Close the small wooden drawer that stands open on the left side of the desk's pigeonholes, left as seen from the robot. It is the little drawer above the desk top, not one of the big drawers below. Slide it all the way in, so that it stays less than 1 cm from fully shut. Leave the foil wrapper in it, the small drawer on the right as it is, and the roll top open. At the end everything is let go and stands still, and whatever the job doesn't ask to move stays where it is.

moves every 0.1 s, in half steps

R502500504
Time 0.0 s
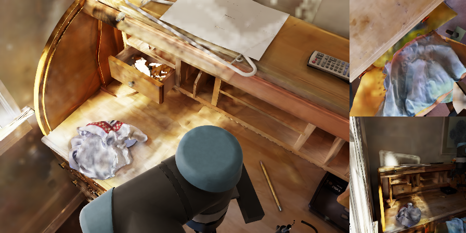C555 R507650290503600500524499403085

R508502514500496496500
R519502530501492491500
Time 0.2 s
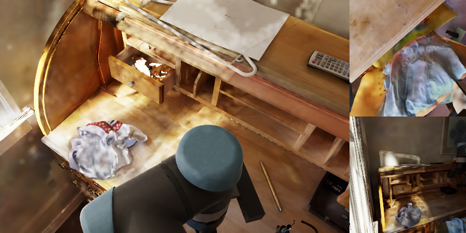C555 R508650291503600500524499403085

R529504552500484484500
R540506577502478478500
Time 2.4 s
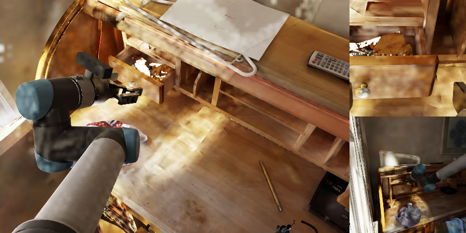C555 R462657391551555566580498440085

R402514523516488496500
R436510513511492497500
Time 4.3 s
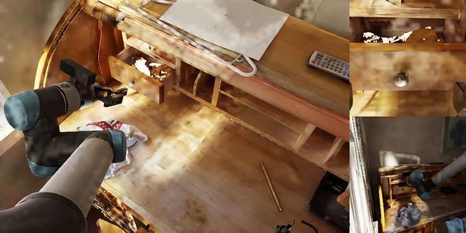C555 R452662395549550571582500443085

R514540523
R514536523
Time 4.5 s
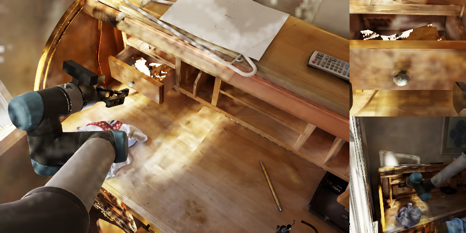C555 R453665396549550571582500443085

R516536524
R516536524
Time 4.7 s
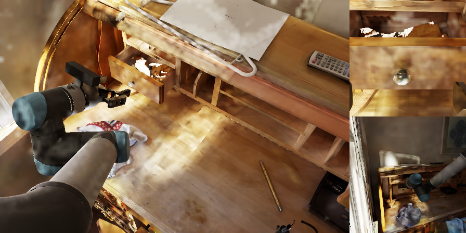C555 R454667398549550571582500443085

R518538525
R518534525
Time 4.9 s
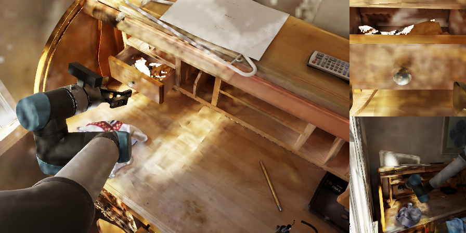C555 R454669399549550571582500443085

R520534526
R520534528
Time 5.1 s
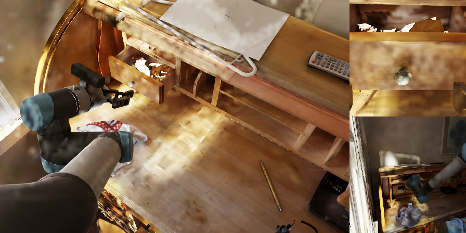C555 R455671401549550571582500443085

R520534528
R520532528
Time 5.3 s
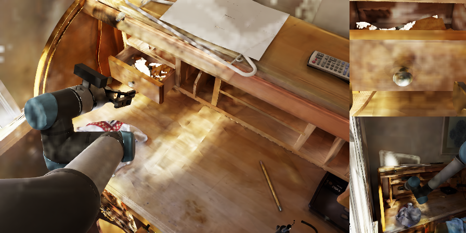C555 R456673402549550571582500443085

R521528531
R523526532
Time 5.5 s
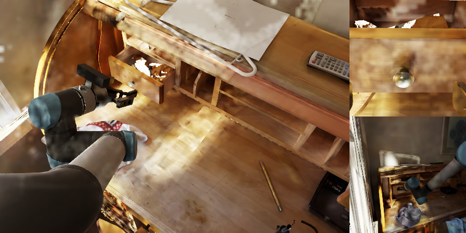C555 R457675404549550571582500443085

R526524534
R524520533
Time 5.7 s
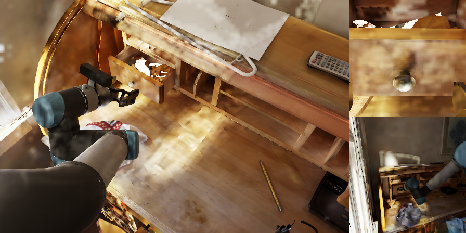C555 R458676406549550571582500443085

R526516534
R528510535
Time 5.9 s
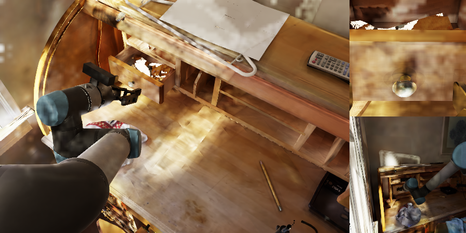C555 R460678408549550571582500443085

R530506539
R530504536
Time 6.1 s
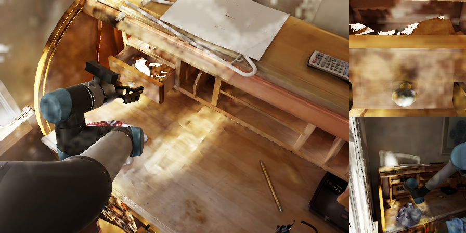C555 R461678410549550571582500443085

R530502536
R530502536
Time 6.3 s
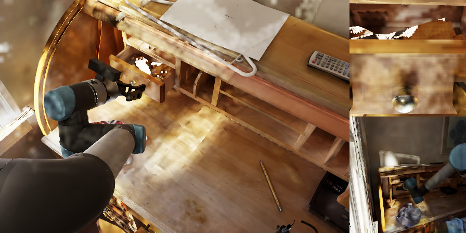C555 R463678413549550571582500443085

R530502536
R528502535
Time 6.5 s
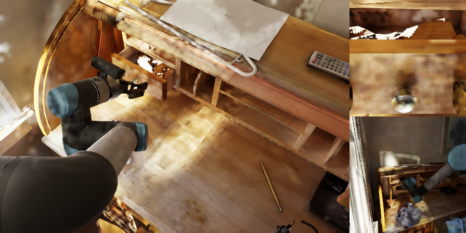C555 R464678415549550571582500443085

R523502528
R522502525
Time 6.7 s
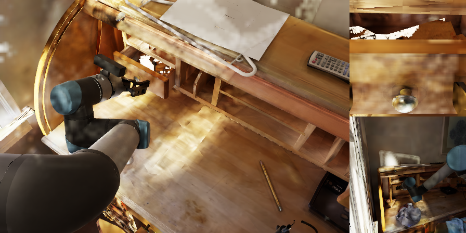C555 R466678417549550571582500443085

R521502524
R522502522
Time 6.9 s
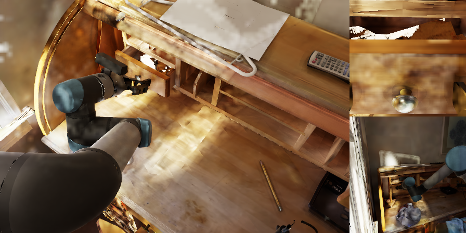C555 R466678418549550571582500443085

R522504522
R520504521
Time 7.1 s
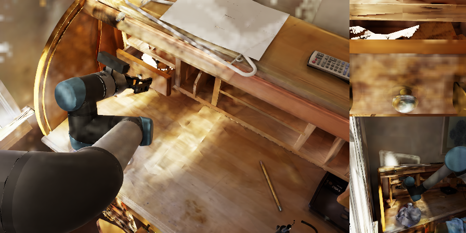C555 R467678420549550571582500443085

R518504520
R518504517
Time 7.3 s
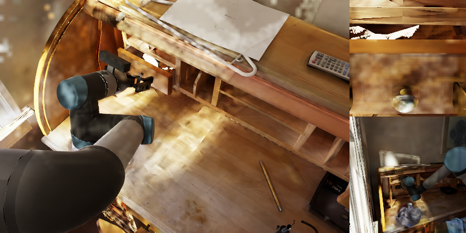C555 R468678421549550571582500443085

R515502514
R513502513
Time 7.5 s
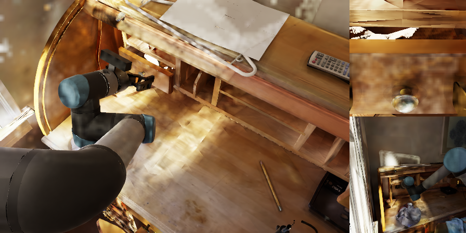C555 R469678422549550571582500443085

R513502513
R513502510
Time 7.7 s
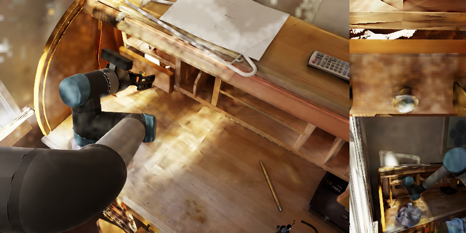C555 R469678422549550571582500443085

R513502510
R511502509
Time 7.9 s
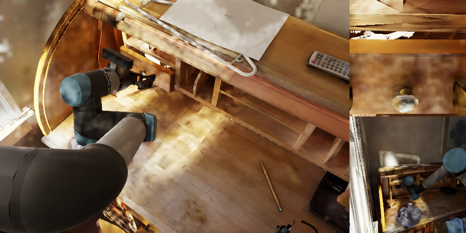C555 R470678423549550571582500443085

R511502509
R511502509
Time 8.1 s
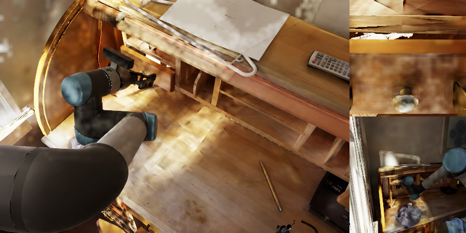C555 R470678424549550571582500443085

R511504509
R510504506
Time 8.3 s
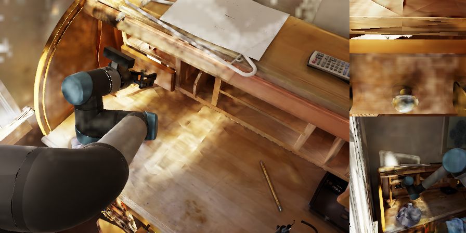C555 R471678424549550571582500443085

R509502505
R509502505
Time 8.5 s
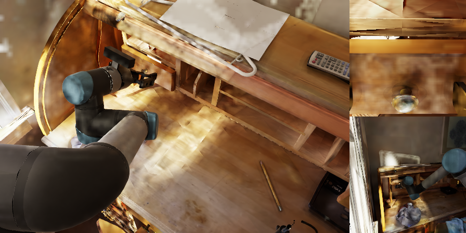C555 R471678424549550571582500443085

R509502505
R510504506
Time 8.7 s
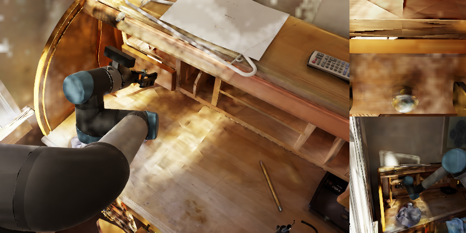C555 R471678425549550571582500443085

R510504506
R510502506
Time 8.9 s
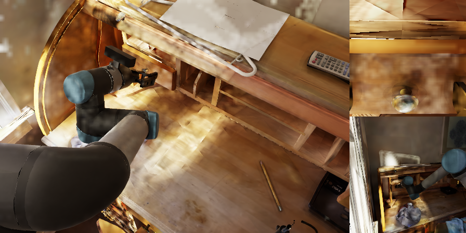C555 R471678425549550571582500443085

R510502506
R509502505
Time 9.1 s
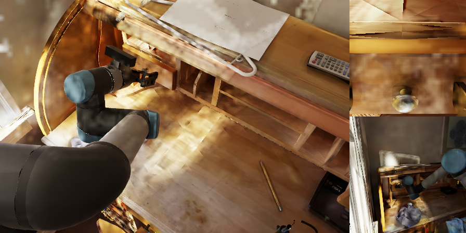C555 R472678426549550571582500443085

R507504504
R506504501
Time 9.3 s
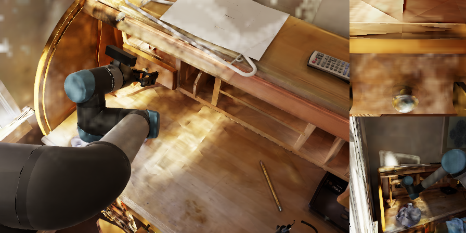C555 R472678426549550571582500443085

R506504501
R504502500
R504502500
R504502500
R504502500
R503502499
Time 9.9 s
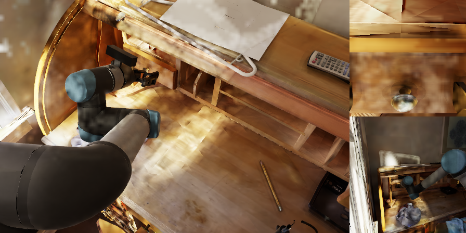C555 R472678426549550571582500443085

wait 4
R479482476
R437444418
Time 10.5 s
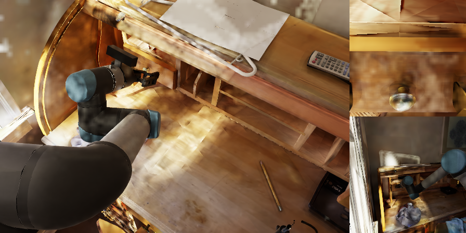C555 R472678425550550571582500443085

R398412358
R388404340
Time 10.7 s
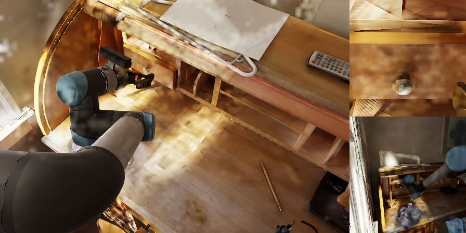C555 R467674418550550571582500443085

R408422369
R439448410
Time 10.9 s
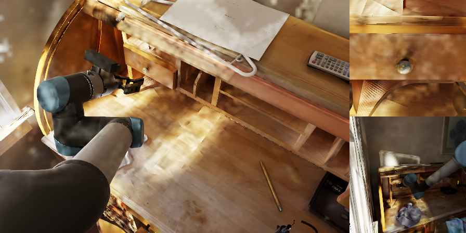C555 R461668410550550571582500443085

R465470449
R481484473
